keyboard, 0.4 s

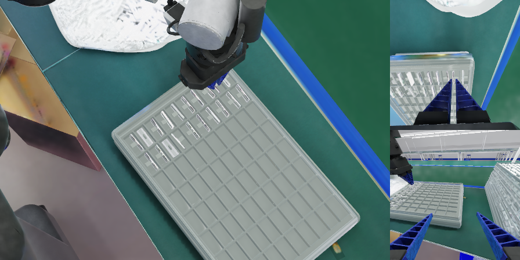R 54 944 -2, 64 30 71, 74 2 -68, 103. L 35 1010 401, 0 100 0, 79 0 61, 11. Camera 1105, 0 96 30, 100 0 0

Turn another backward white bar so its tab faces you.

L> f2 x2
